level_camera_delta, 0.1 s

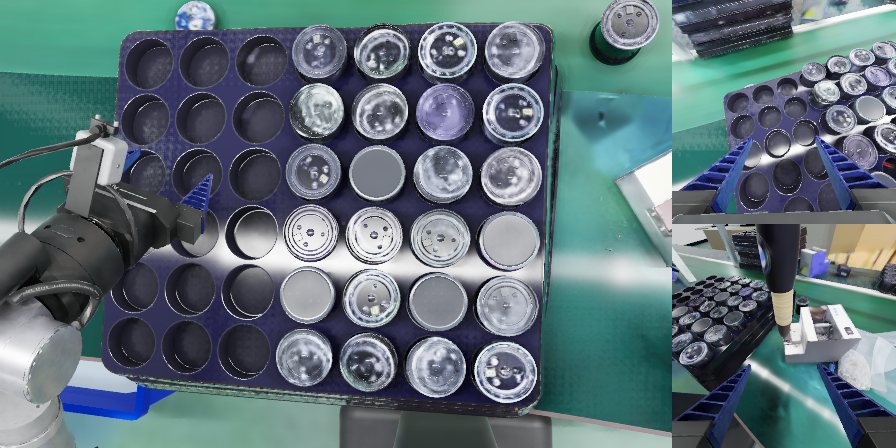R 362 657 -77, -42 53 73, 88 6 47, 97. L -301 665 116, 23 71 67, 94 3 -35, 92. Camera 901, -16 98 7, 99 16 0

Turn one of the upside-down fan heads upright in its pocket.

R490501495499498502499 L506495497498502501500
